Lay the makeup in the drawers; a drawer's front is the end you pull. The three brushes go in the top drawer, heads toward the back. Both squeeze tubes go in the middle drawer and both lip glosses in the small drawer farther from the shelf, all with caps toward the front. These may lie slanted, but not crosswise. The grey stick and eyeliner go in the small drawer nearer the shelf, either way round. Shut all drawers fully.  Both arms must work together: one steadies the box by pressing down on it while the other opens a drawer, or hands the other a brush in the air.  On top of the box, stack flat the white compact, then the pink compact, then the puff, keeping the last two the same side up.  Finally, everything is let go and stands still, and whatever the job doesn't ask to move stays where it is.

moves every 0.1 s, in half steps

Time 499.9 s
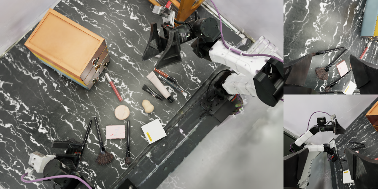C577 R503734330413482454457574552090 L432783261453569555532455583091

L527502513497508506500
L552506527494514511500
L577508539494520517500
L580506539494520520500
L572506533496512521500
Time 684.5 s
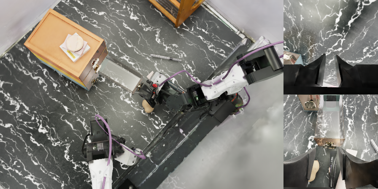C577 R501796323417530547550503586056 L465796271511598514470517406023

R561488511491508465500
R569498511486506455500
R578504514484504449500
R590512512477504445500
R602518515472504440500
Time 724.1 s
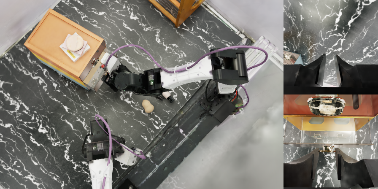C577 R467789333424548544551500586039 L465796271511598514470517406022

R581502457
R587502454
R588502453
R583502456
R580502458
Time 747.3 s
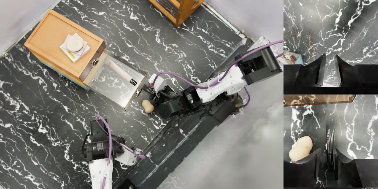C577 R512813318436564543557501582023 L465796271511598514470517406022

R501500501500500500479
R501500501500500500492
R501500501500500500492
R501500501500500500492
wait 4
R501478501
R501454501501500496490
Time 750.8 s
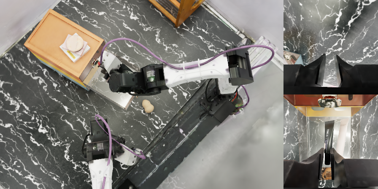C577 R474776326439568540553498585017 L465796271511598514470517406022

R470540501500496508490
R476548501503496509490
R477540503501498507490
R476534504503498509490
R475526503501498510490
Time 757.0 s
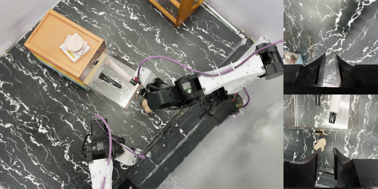C577 R504785315442573535549497587028 L465796271511598514470517406022

R453540487499506504500
R443516505499506507500
R423498525500504514500
R410492537503504517500
R418482527504498518500
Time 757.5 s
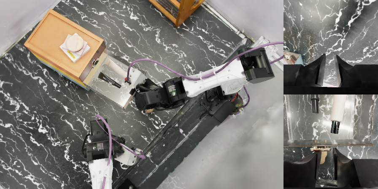C577 R496793319444573539553495585028 L465796271511598514470517406022

R408470523504494524500
R401466524504494524500
R401468524504494524500
R394468528503494525500
R392468530504492527500
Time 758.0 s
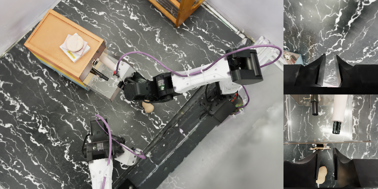C577 R484793326439566543554495584028 L465796271511598514470517406022

R398466524503492525500
R395466527504492527500
R398464524503492525500
R401464521503490525500
R416464512503490523500
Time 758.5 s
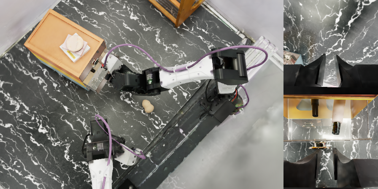C577 R471793334434560546554495584028 L465796271511598514470517406022

R428464506500490520500
R435464502498492516500
R436466504497492514500
R441468499496492513500
R449472499496492513500
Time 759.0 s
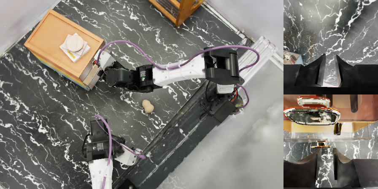C577 R464792337432557546553495584028 L465796271511598514470517406022

R453474498496492513500
R455474497496492513500
R453474498494494511500
R453474498496494510500
R459474495496494510500
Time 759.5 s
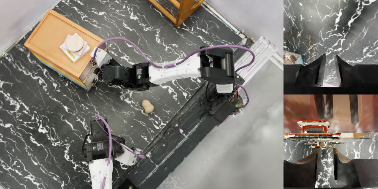C577 R460792339432557546554496584028 L465796271511598514470517406022

R469476491496492510500
R475476488497492508500
R475478488497492508500
R476478487497492508500
R476478490496494510500
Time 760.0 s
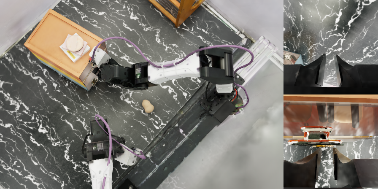C577 R459792339431557545553496585028 L465796271511598514470517406022

R477478491496494510500
R482480493497496508500
R486488494497498506500
R492492497
R492492497
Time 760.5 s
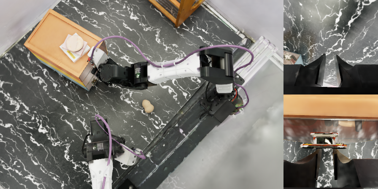C577 R458790338429556543551498586028 L465796271511598514470517406022

R493492499
R493492499
R492492500
R493492499
R494494500
R496494501
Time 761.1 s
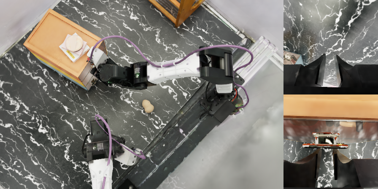C577 R457790338429556543551499586028 L465796271511598514470517406022

R497494503
R497494503
R519496487500500503523
R541496474500500503523
R571484478501502501517
R602476487
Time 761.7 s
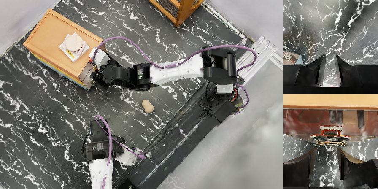C577 R459787335425553541549503587050 L465796271511598514470517406022

R608476496503504492500
R614468514504506487500
R623476531503504480500
R628496540505504473500
R625506542505504470500
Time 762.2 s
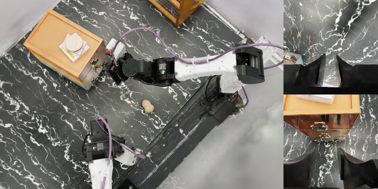C577 R470768338421544542551509586050 L465796271511598514470517406022

R600534528505502468500
R578562508503498463500
R562582495503496460500
R557588495502496459500
R554582495502496462500
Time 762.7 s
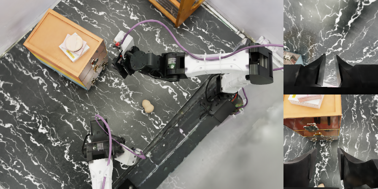C577 R475765341422544544552508585050 L465796271511598514470517406022

R551578495502496465500
R547570496502496467500
R537550498502498476500
R524526496502498484500
R514510497500500492500
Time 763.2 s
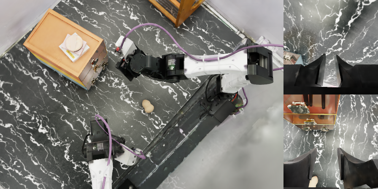C577 R481774341428554543551500586050 L465796271511598514470517406022

R507502499
hold
R499494499
R496492499
R496492499
R496490499
R496492501
R496492501
R496492501
R496494501
R496494501
R496494501
R496494501
R496494501
R496494501
R496494501
R496494501
R496494501
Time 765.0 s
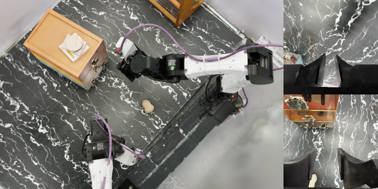C577 R482775341429556543551499586050 L465796271511598514470517406022

R496494501
R499496501
R499496501
hold
hold
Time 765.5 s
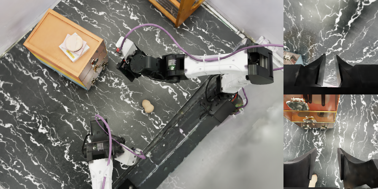C577 R482775341429555543551499586050 L465796271511598514470517406022

hold
hold
hold
hold
hold
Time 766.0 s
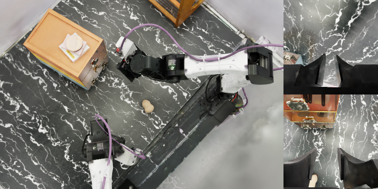C577 R482775341429555543551499586050 L465796271511598514470517406022

done
